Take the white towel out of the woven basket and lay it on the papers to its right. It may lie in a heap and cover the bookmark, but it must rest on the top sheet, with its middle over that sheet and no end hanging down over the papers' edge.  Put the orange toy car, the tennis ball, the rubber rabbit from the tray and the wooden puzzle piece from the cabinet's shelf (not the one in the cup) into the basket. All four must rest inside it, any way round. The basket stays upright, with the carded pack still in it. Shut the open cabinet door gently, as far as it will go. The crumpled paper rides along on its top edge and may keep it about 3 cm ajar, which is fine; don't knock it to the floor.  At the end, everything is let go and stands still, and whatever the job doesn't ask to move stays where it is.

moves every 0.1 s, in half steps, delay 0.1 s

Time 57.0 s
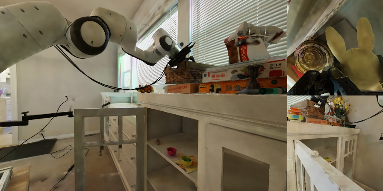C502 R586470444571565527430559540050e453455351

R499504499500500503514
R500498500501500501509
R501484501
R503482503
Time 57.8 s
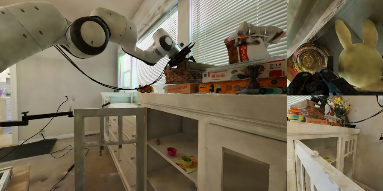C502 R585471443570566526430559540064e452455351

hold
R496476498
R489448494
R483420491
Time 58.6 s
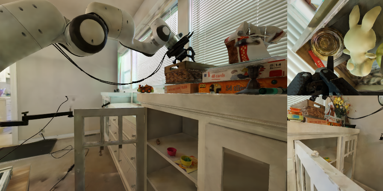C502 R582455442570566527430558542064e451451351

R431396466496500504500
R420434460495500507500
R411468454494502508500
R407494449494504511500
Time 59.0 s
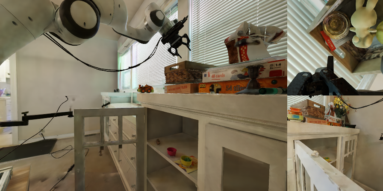C502 R571437439569566528429557542064e444439346

R402512443495506513500
R401522439498506513500
R399526438500506511500
R399528438501504510500
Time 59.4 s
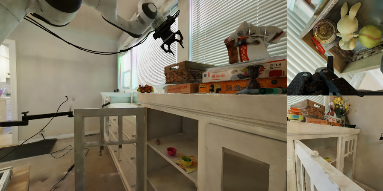C502 R559436435566571526426553542064e435427340

R397528437502504509500
R396528440504504510500
R396532443505504509500
R396534446505504509500
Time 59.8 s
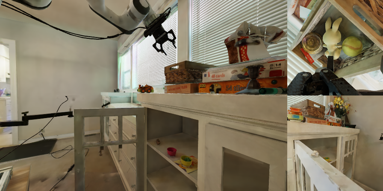C502 R544438429561575525424547544064e422416330

R399536449505506509500
R404546452505506509500
R407552455505506509500
R411556459507504510500
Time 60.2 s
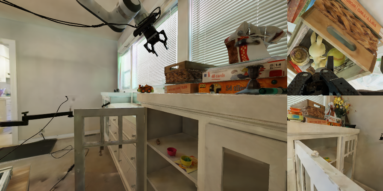C502 R532442424557579524422543546064e413411324

R419566465507504510496
R426572470508506509500
R432576476508506509500
R440584482508506509500
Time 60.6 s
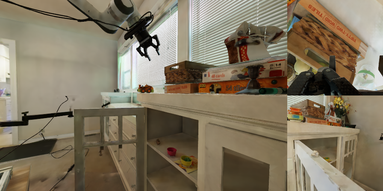C502 R519452420551583523420536549060e405408318

R447588486508506509500
R452588489507506507500
R461590495508504506500
R466592499508504506500
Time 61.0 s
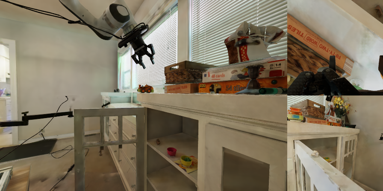C502 R512464419547585522420531551060e402407316

R472592502510504507500
R476594503510504507500
R478594506510504507500
R481594509508504506500
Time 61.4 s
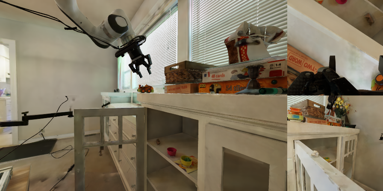C502 R507478419543588523419525553060e402407316

R482596513508504506500
R485598516510504507500
R486598518508504509500
R488598516510504507500
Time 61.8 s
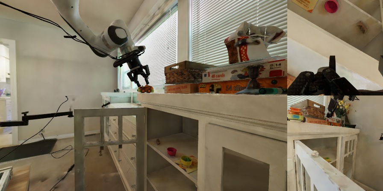C502 R504492420538589523419521555060e404408318

R489598518508504506500
R491598519510504505500
R493598520511504503500
R495598518511502503500
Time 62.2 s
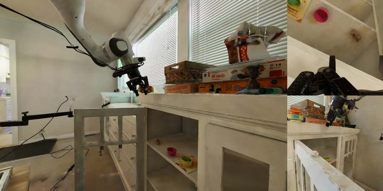C502 R502506421534591524419515557060e408409321

R499598517511502500500
R504598516511500500500
R509600513511500498500
R512598510511500498500
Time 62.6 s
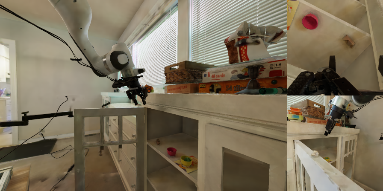C502 R500521424531591527419510558060e414412326

R518600508512498495500
R519600509513498493500
R518600511513498493500
R516600512516496494500
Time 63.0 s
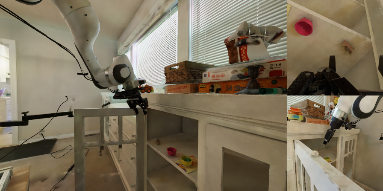C502 R501535425532590531419508559060e422416331

R516600515516496494500
R516598515516496494500
R516598515515494492500
R518598519515494492500
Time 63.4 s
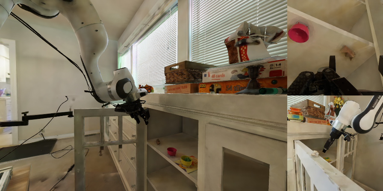C502 R503550425533587536419506559060e430423338

R520596522515494492500
R527594529516492491500
R532594535517490489500
R537592537517490489500
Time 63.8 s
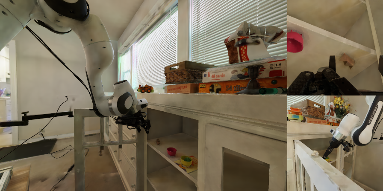C502 R505564427534584542418504557060e436432346

R546586547516486488500
R554580556516480485500
R560570562516478485500
R561558564516476485500
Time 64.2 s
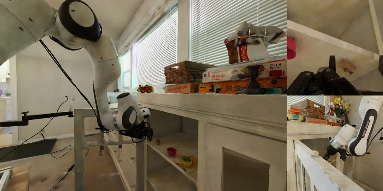C502 R510576432534581548416504554060e444445353

R557546562516478485500
R551534559515478486500
R542524551513480488500
R533518545513482491500
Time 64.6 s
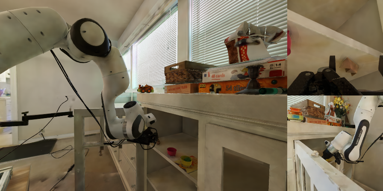C502 R517583439534577554412505548060e451457354

R527514535512486492500
R517512525509488492500
R513510520507488493500
R509510522507488493500e522534485
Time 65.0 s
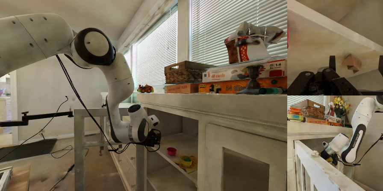C502 R521585443534574558411506545060e456463352

R509508522506488495500
R511510517506488495500
R512512516505490493500
R508510512503492494500
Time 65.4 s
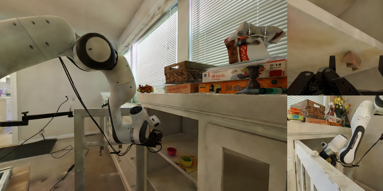C502 R523586446533572561410506542060e458467351

R502510509502492496500
R498506507502492496500
R498504504500492497500
R499504501500492497500
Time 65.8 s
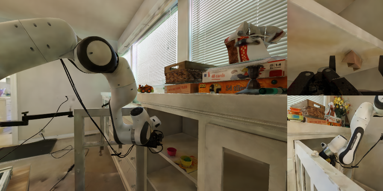C502 R524586447533572561409506542060e459469351

R497504500500494497500
R499506499
R499504499
hold
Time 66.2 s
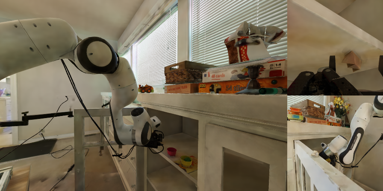C502 R524587447533572562409507540060e459469350

hold
hold
hold
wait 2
R507502529501494499500
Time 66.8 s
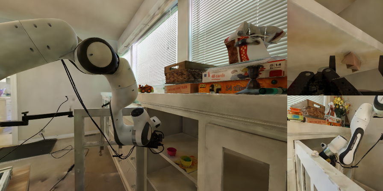C502 R524587447532571562408508539060e460471349

R519508556499490499500
R528514572497488500500
R540520580496488498500
R547524581497488497500
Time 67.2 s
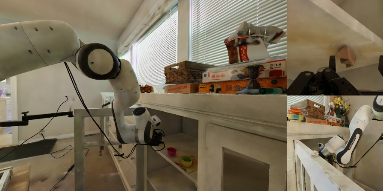C502 R524587456528572564406508533060e462476347

R544530571497492497500
R538536560
R530542551
R522544545497498500500
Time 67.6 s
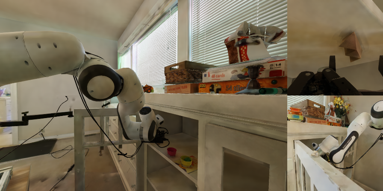C502 R529588464527571565405509529060e465486344

R515540537
R512536527
R509530516
R505524512
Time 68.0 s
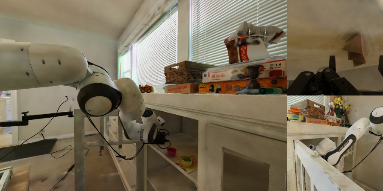C502 R532592469526571565405510528060e464495346

R501518510
R497514508
R494510508
R491510508
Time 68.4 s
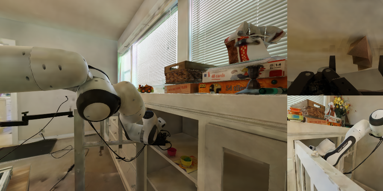C502 R533594469527570566405510529060e463499346

R490510507494500503460
R490508507496500501460
R491506505499500501460
R497504503499500501460
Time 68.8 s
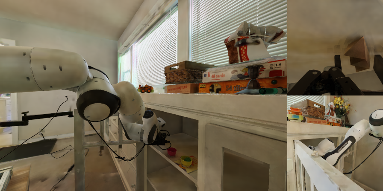C502 R532594470526572565404510528043e463499347

R501504499499502501462
R503502497500502500471
R501502499500502500477
R500502497501502501477
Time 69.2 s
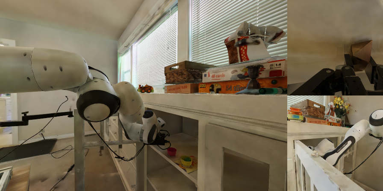C502 R532595470526572564404510528023e463499347

R500502497501502501478
R500500497
hold
hold
hold
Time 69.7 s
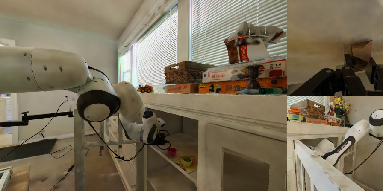C502 R532595470526572564405509528023e463499347

R494482481
R486464464500502500490
R473462438499506499490
R460462418497508500490
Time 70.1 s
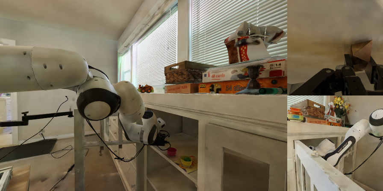C502 R532594468528571565405509530023e463497347

R452468406494510503490
R439470398493514507490
R432472397493516510490
R424474399491518511490
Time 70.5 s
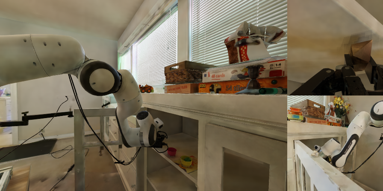C502 R529592456534570563408511537022e460481352

R412476401491520514490
R405478402489520515490
R399480405489520515490e444384519
R399472408488520516490
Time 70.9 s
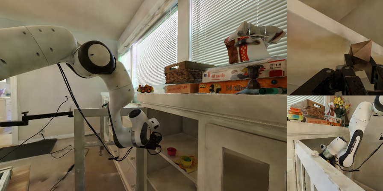C502 R523590446537573558412509546022e453469358

R398464409488520516490
R401434412486520518490
R405406414485524516490
R413374425486524518490
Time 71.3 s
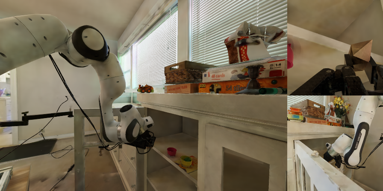C502 R515585436540577550418505557022e446456359

R418354434485526519490
R429390449486518518490
R433386450488518516490
R436384450488518516490
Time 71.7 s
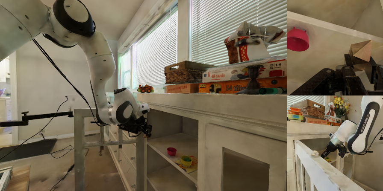C502 R511566430542580543427503568022e434437355

R438372453486520518490
R437358458488522519490
R435348459489522521490
R434350457491522519490
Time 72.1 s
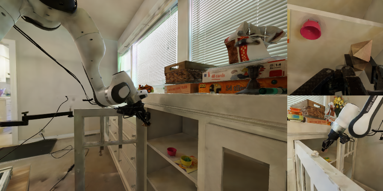C502 R509542426543584533437502578022e420422344

R438354456491520519490
R444358456491518517490
R457360458492514512490
R471356462491510508490
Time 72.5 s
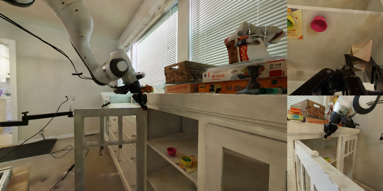C502 R505521422541587527447498585022e411412331

R486352467493506504490
R496350471493504498490
R505350476495500494490
R509352481495498494490
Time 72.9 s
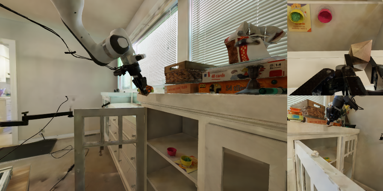C502 R507495418541588526453496588022e408408314

R511354482493496493490
R515352484492496491490
R518352484492494488490
R521350484492494488490
